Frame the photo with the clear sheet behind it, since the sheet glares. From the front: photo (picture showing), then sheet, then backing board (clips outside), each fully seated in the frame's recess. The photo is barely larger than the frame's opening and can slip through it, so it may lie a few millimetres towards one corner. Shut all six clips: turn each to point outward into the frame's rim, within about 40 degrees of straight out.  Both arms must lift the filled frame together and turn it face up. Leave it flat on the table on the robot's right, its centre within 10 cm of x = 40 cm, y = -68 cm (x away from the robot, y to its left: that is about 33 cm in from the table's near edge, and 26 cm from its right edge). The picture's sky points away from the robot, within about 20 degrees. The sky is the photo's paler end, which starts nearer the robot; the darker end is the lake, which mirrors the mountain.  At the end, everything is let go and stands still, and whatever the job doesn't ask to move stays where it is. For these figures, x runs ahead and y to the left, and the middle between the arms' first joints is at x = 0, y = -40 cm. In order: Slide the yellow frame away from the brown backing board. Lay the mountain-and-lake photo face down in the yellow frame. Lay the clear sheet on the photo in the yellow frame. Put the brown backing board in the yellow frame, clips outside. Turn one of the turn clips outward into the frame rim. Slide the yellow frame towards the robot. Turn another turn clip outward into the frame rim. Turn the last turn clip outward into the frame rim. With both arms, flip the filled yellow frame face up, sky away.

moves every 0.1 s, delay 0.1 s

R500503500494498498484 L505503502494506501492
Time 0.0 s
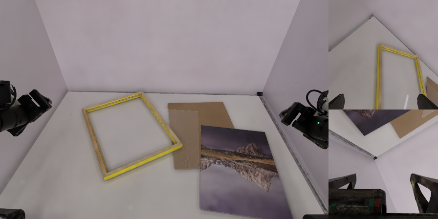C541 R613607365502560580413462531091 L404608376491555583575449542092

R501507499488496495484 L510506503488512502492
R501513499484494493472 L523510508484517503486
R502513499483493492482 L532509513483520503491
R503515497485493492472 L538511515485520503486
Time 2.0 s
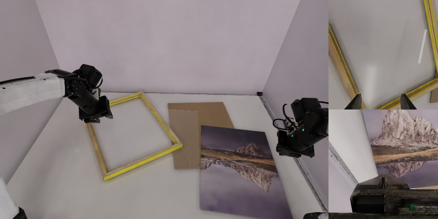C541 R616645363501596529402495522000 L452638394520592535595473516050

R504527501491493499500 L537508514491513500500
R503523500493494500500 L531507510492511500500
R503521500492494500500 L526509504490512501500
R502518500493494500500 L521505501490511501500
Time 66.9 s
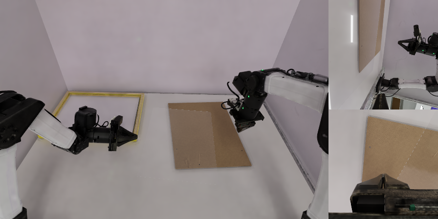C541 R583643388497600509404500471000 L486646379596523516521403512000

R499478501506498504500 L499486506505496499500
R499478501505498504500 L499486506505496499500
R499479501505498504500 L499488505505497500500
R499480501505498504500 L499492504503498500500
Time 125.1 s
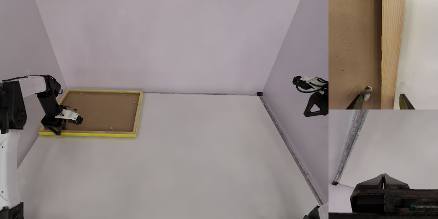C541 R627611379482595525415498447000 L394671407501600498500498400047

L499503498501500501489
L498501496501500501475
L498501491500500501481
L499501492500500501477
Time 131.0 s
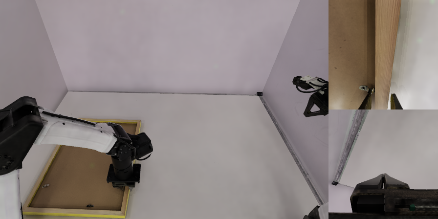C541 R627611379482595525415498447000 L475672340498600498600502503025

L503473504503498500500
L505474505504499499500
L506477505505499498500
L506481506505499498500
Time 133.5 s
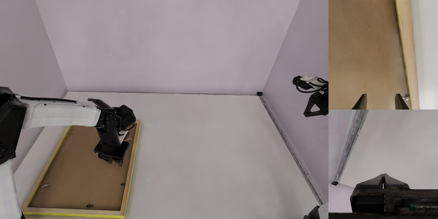C541 R627611379482595525415498447000 L464661361500600504596501472037

L481502525499522501500
L478505529499523501507
L476506529499525501507
L481506525498522501505
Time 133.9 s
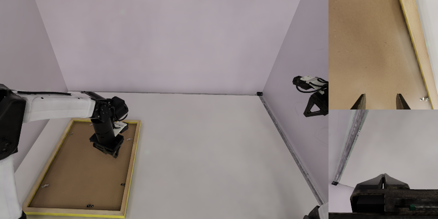C541 R627611379482595525415498447000 L459660369501600505589502455041

L478506530499523501500
L477506530499525501500
L481507524498522501500
L477507528499523501507
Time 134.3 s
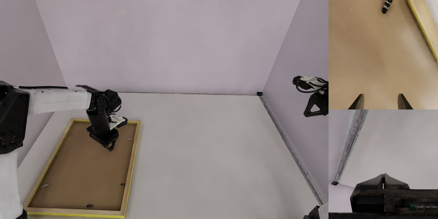C541 R627611379482595525415498447000 L453660379501600506579503439044

L477507529498525501507
L481507524498521501505
L478508528499522501500
L476509527498524501500
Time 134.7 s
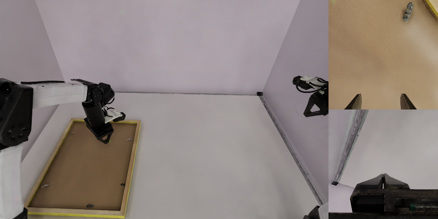C541 R627611379482595525415498447000 L447660388501600508567505426050

L480508523498521501500
L477509528499522501500
L476510528498524501500
L481510523498521501500
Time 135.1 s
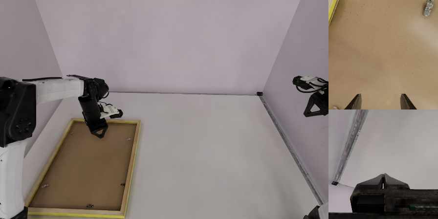C541 R627611379482595525415498447000 L442660396501600509552507415050

L477511527498522501500
L475512526498524502500
L480511523498521501500
L478512524498521501500
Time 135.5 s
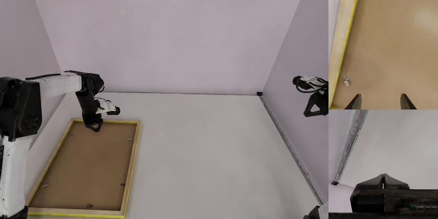C541 R627611379482595525415498447000 L436660406501599511535510407050

L479513520497521501500
L480512521497521501500
L484512514497516501500
L485512509496514501500
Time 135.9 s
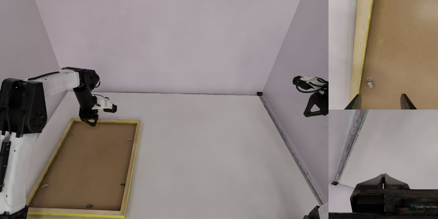C541 R627611379482595525415498447000 L431661414501599512519512403050

L487512506496512500500
L488511508497511500500
L486513507497509500500
L487513506497508500500
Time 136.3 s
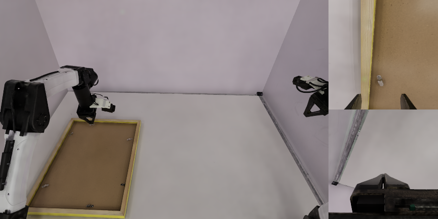C541 R627611379482595525415498447000 L429661417500599512509512401050

L489512505497508500500
L489512506497507500500
L489512505496507499500
L489512504496506499500
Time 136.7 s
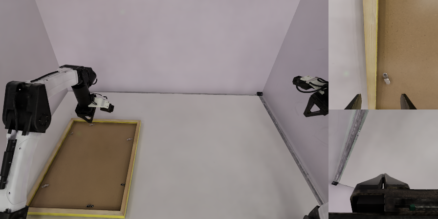C541 R627611379482595525415498447000 L427662420500599513502513401050

L491512500496504499500
L493512497496503499500
L495511496496502499500
L495511497496502499500
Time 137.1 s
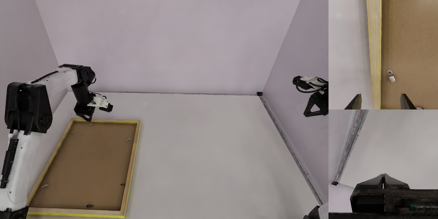C541 R627611379482595525415498447000 L426662421500599512499512401050

L495511497496501498500
L496510498497501498500
L497508498
L500503499
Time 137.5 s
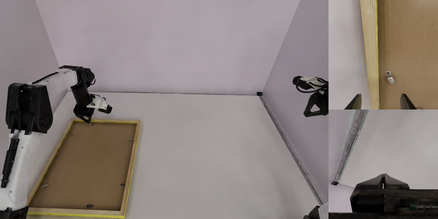C541 R627611379482595525415498447000 L424664421500599510498510401050

L503501499
L504501499
L503501499
L502501499
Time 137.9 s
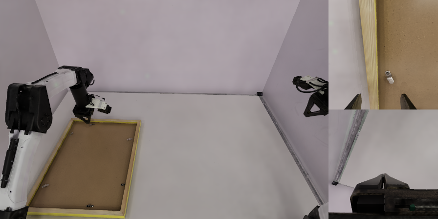C541 R627611379482595525415498447000 L424665421502600510498510400050

L501501499
hold
L500508500
L499516502
L499520502
L499523502
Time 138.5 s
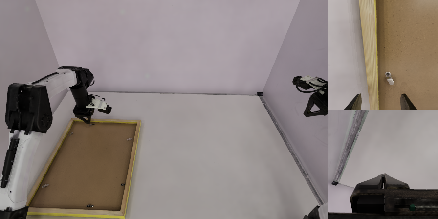C541 R627611379482595525415498447000 L425666421502600509498510400050

L500519501
L500513502
L500507503
L500505503
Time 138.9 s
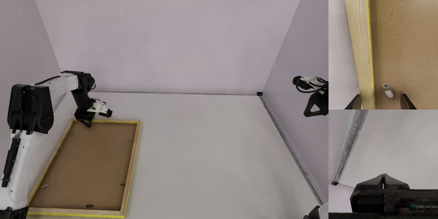C541 R627611379482595525415498447000 L425671420502600508498508400050

L500504505501500500486
L500504506501500500486
L500504508501500500473
L500504509500500501482
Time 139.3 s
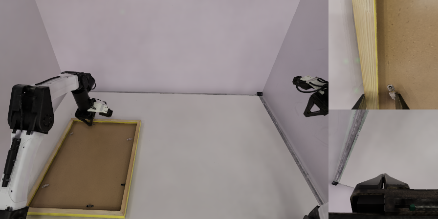C541 R627611379482595525415498447000 L425671422502599510498510401036

L499504508499499500476
L499504504498498500488
L499502501498498500493
L499502500499499500494
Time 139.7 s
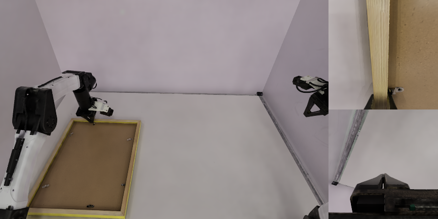C541 R627611379482595525415498447000 L425672424502599510497510401015

L499502501500499500510
L499501501500499500510
L499496501500499500509
L499490500
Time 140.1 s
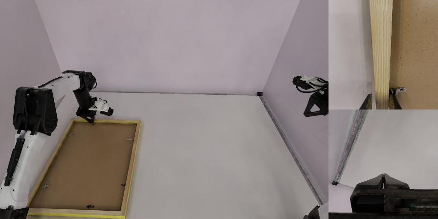C541 R627611379482595525415498447000 L425671424502599510497510401024

L499483500
L499476500
L511477493499495500500
L524482484498492499500
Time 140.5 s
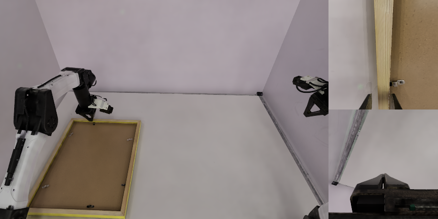C541 R627611379482595525415498447000 L425668425502599510497510401024

L536486476496488499500
L532485480498490499500
L536475483502489499500
L536474481502488499500
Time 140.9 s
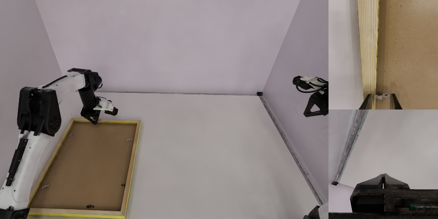C541 R627611379482595525415498447000 L432669419501600504504504400024

L539473479502485499500
L542471481503484498493
L544474480503483499493
L545476479503483499495
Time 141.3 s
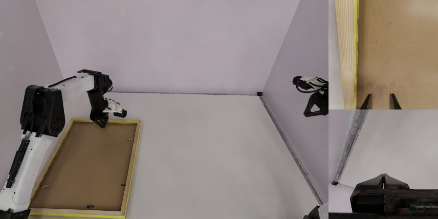C541 R627611379482595525415498447000 L443668412501600501515501401021

L544480478502482499500
L542482478502482499500
L539482479502483499500
L528481484503486499500
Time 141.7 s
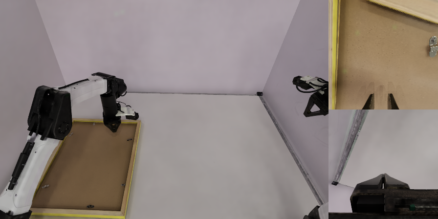C541 R627611379482595525415498447000 L456668405500600499527499404018

L524481487503487499500
L520481489504488499500
L519481492504489499500
L518482492504491499500
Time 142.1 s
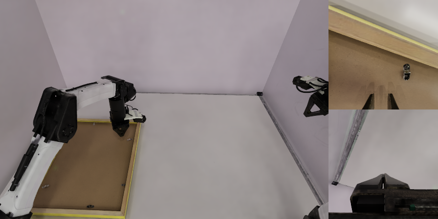C541 R627611379482595525415498447000 L464669401499600497536498407018

L517482494504493499500
L516482495504494499500
L513482496504495499500
L512483497504495499500
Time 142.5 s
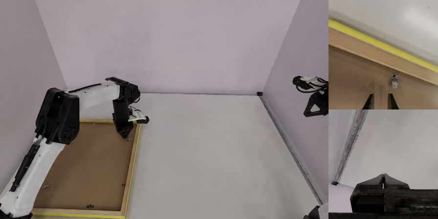C541 R627611379482595525415498447000 L467669399498600497541498409018

L512484497504495499500
L512484497504495499500
L510484498504496499500
L508484499504497499500
